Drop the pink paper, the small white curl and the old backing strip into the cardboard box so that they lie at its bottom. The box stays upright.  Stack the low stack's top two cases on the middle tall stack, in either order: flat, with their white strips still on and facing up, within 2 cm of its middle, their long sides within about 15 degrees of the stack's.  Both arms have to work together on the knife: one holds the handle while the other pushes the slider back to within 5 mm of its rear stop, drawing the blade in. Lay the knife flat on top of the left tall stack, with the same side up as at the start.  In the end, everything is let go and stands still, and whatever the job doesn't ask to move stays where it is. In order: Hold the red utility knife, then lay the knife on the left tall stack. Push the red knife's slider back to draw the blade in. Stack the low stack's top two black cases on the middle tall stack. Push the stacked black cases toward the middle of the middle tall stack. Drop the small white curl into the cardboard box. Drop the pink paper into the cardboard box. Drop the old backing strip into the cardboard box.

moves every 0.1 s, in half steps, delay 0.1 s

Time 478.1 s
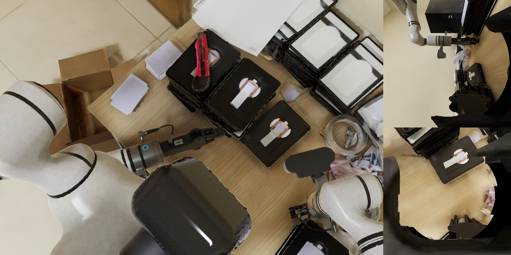C572 R565751279500600503597499524028e576654226 L517721319595501531499600499000e411675294

R500504498500500500494
R500504498500500500494
R500504496500500500494
R500502498500498500494
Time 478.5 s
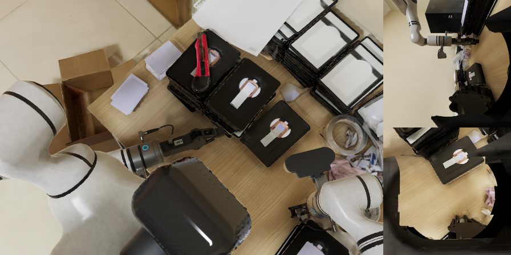C572 R565751279500600504597500524020e576654226 L517721319595501531499600499000e411675294

R500502498500498500494
R500500498500500500494
R500500498500500500494
R502500498500500500494
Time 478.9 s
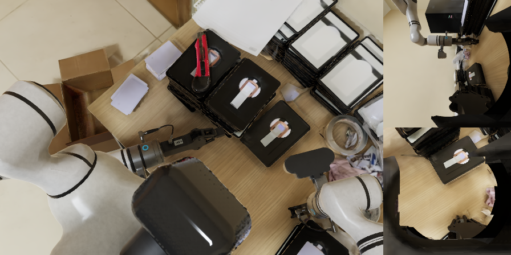C572 R564752279499600504597500525016e576654226 L517721319595501531499600499000e411675294

R502502498498500500495
R502500498498500500507
hold
hold
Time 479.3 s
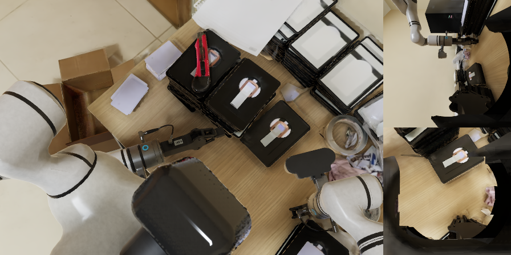C572 R565752278500600503597499524014e576654227 L517721319595501531499600499000e411675294

hold
R493496509
R490492517
R484492520502494500500
R482492520502488500500
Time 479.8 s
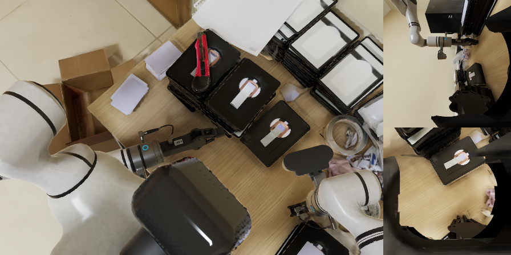C572 R564751280500600503597500525014e576653228 L517721319595501531499600499000e411675294

R478494516500476500500
R474496513500466500500
R471496511500462500500
R468496513502462500500
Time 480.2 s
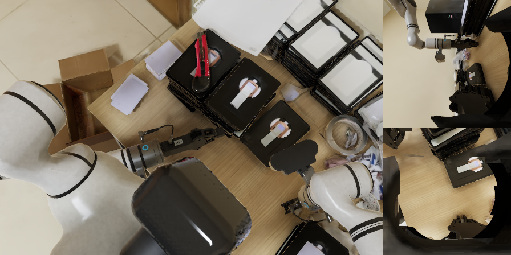C572 R559750283499600503590500544014e575653232 L517721319595501531499600499000e411675294

R468496515502462500500
R470496513500462500500
R470496513500462500500
R472498513500462500500
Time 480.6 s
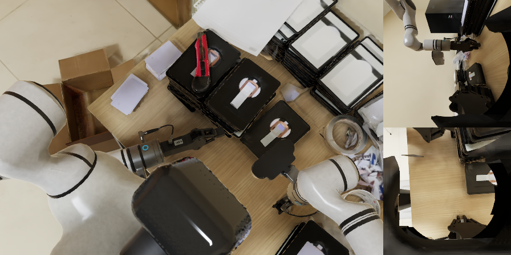C572 R553749285498600502574500568014e574652235 L517721319595501531499600499000e411675294

R483502510502478500500
R491506507e492512501
R500510502 L509502489491506507514
R500512502 L516504480482514514506
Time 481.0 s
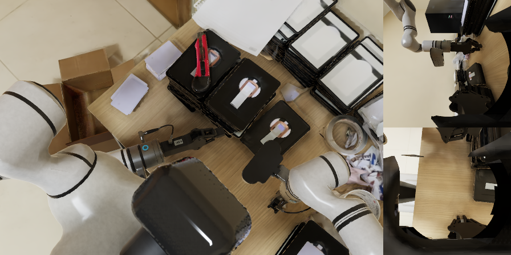C572 R550750286498600503564499577014e572652237 L518721319595502530499600498001e410674295

R502508502500500500514 L517508474478518518505
R500504502500500500505 L517514472475518521500
R500502502500500500510 L521510470474520521500
R500500502500500500506 L521510470474520521500
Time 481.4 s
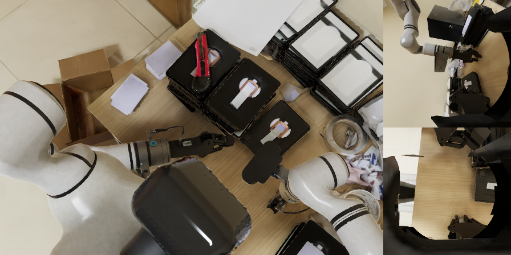C572 R550751286498600502564500577023e572653237 L522721313597518517485597482005e405669301

R502492502500502500505 L521510470475520521506
R500484502 L521508470474520521506
R502462504 L523510472474522519507
R506444505 L523510472476522519500
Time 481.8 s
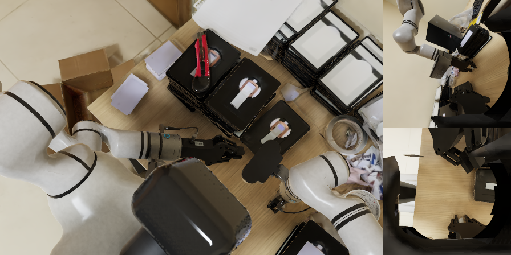C572 R549748286497600502564500577028e572652237 L527723306594533498468588466010e406665313

R521448512504508500505 L525512473476522519506
R534460516506516503505 L525512473474522519500
R548474523508524505509 L525514479481516524505
R555486526510528505507 L526516485485510527500
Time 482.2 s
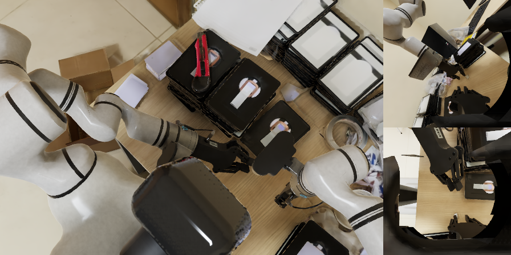C572 R554739288496600505570499572033e576647236 L532726300587544477450575456016e416662330

R561490529510530505511 L525518473487502531505
R561490531509530507507 L527518477492496535500
R561490531511530507511 L520522464490494537505
R559490529511530507507 L524526468492494537500
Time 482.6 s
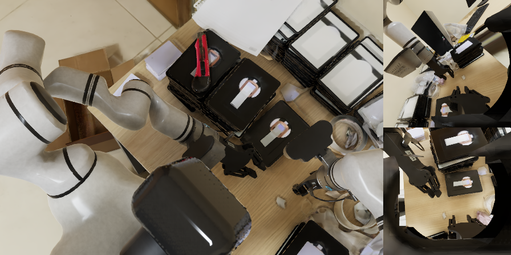C572 R566737294494599513583498556045e578646232 L537730297574562473435557450022e425667330

R559490529509530507511 L529522471494494536500
R557490530509530507507 L529522473494496536500
R555496532510526505509e493510505 L527526475494496536505
R551502532508522503505e491510513 L527524475494496534505
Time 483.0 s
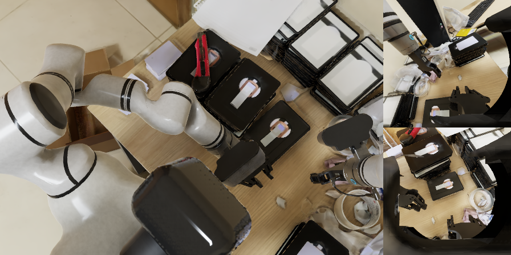C572 R578735300492597521593499537057e579646231 L541736294556579474425535444025e442673328

R528506517504512502500 L519512478496500520500
R520510518 L514508481496500516500
R522514523 L511514487496496520500
R520514520 L514510483496498518500
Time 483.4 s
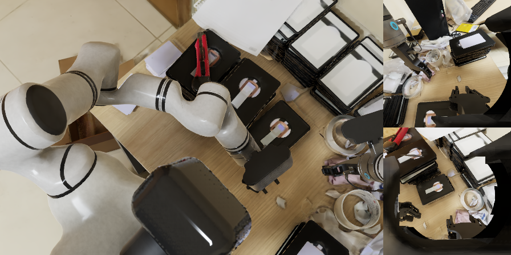C572 R585737304493597524595499530060e577647234 L544740292543586473422520441028e457672328

R512510519 L512508483496500514500
R507506513 L507504489497500510500
R501502508 L507506489497498510505e535478508
R499500506 L507508489498498514505e542474507
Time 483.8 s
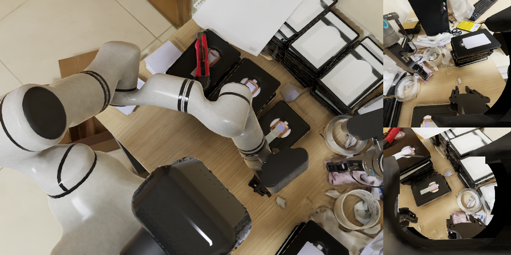C572 R588739306493597524595500530060e575647238 L546742289534590472421511439029e467670327

R500498504 L513506495499498512500
R500498504 L509508491497498512500
R500498504 L508510487496498514500
L508506487497498512500e539476496
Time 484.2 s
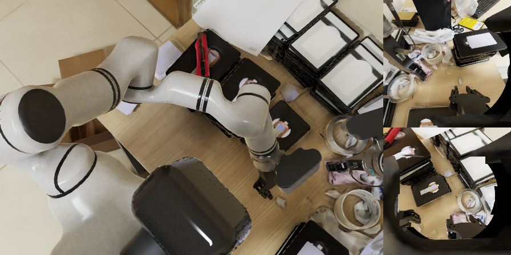C572 R588739306493597524595500530060e574647238 L548744289527592472422503437032e474666327

L503500488e522482502
L504498498
hold
hold
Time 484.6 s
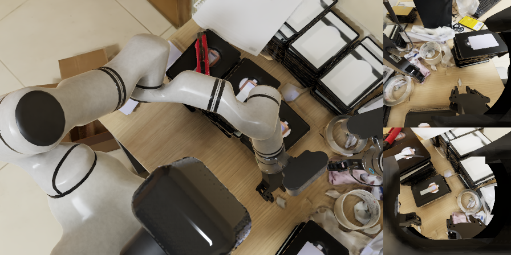C572 R588739307493597524595500530060e574647239 L548745288523593471422500437032e478664327

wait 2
L503502494500502500500
L505506490
L505508489
L505510490500504500500
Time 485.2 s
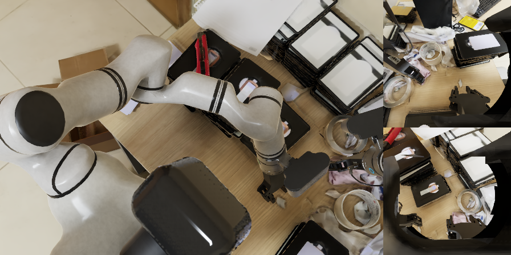C572 R588739307493597524595500530060e574647239 L549746287523593471422500438032e479663326

L505510490e514488502
L505508489e514486504
L509506495
L506508497500502500500
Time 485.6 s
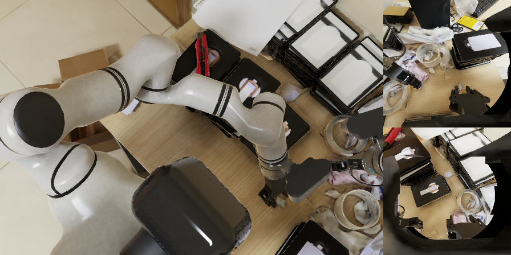C572 R588739307493597524595500530060e574647239 L550748285523593470421500439032e481662325

L505508490
L505508489500502500500
L507508489500504500500e514490498
L505508490e514486502
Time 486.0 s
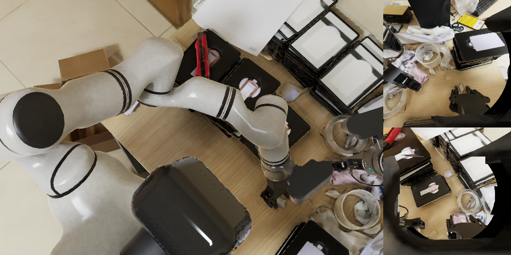C572 R588739307493597524595500530060e574647239 L551749284522593470420500440032e483662324

L506504497
L502504502
L498504502
L498504500
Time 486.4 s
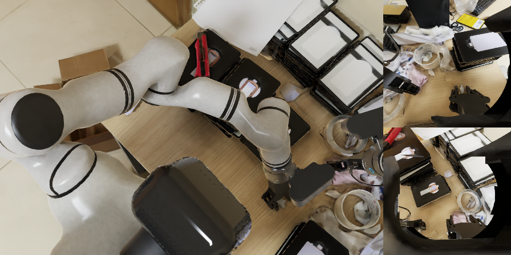C572 R588739307493597524595500530060e574647239 L552750283522593470419500441032e485660324

L498504500
L498504500e503488510
L496504500e503486510
L499502506
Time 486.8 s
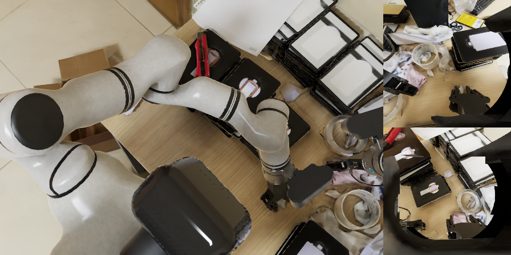C572 R588739307493597524595500530060e574647239 L551751283522593470419500441032e485660324

L499504506
L497504506
L500500500
hold
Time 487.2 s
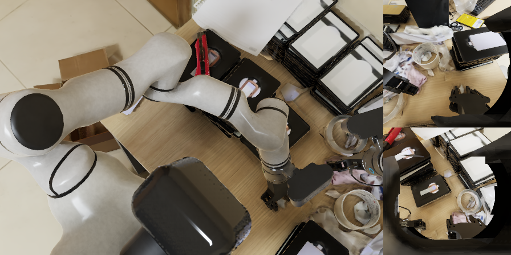C572 R588739307493597524595500530060e574647239 L551751283522593469419500441032e485659325

hold
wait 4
L500502500500500500495
L500504500500500500495
L500506500500500500494
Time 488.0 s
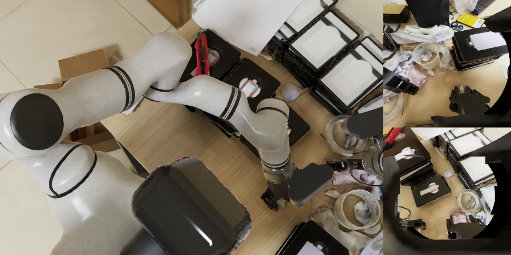C572 R588739307493597524595500530060e574647239 L552751283522593470419500441030e485659325

L500506500500500500494
L498506502500500500494
L498506502500500500494
L498506504500500500494
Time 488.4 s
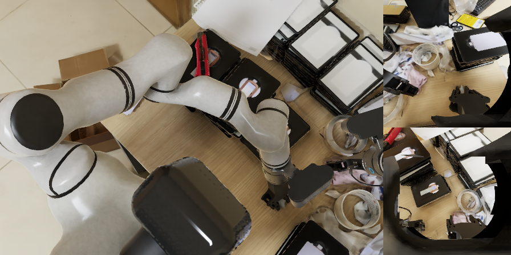C572 R588739307493597524595500530060e574647239 L552751283522593469419500441022e485659325

L498504504500500500494
L497504506500500500494e504494504
L497504506502500500494e504492504
L497504506502500502495
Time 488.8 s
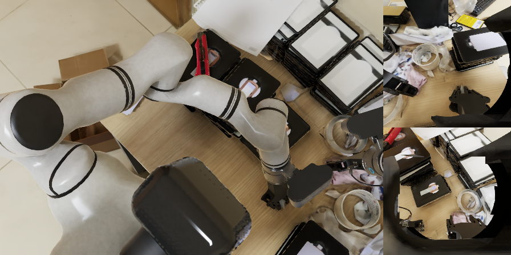C572 R588739307493597524595500530060e574647239 L552752283523592469419500441018e485659325

L497504506502500502495
L497504506500498500507
L497504506
L497504506
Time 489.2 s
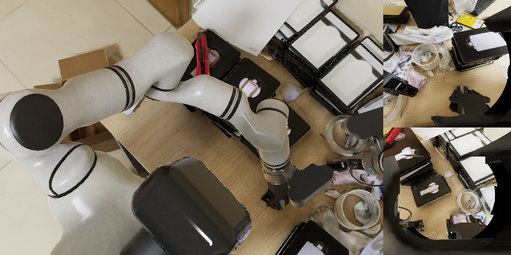C572 R588739307493597524595500530060e574647239 L552752283522592469419500441018e486658325

L497504506
L497504506
L487496511
L476488513
L470472521
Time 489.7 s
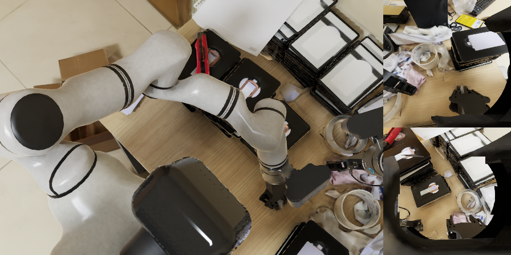C572 R588739307493597524595500530060e574647239 L550751283522592469419500441018e484658327

L467462527
L458460534
L450460537
L446472536508492505500
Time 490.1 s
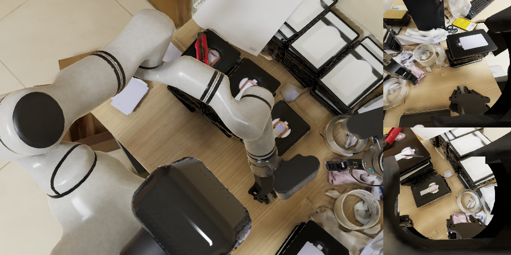C572 R588739307493597524595500530060e574647239 L542743286522592468419499442018e478655335

L448482534509486507500
L446486530509488507500
L442490534509486507500
L440490536511486507500
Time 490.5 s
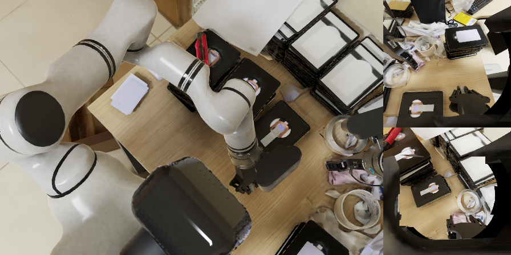C572 R588739307493597524595500530060e574647239 L531739291520595475424499435018e471652341

L438490537511486507500
L439492540509486507500
L439494544509486507500
L441496544507492509500
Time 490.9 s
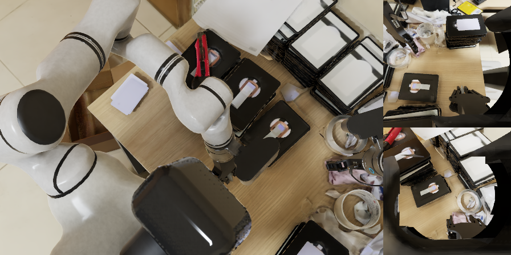C572 R588739307493597524595500530060e574647239 L518737297517597483431499427018e464650345

L445496542503498512500e462492514
L445498542500498514500e464490512
L443500540500498514500
L445500544503498512500
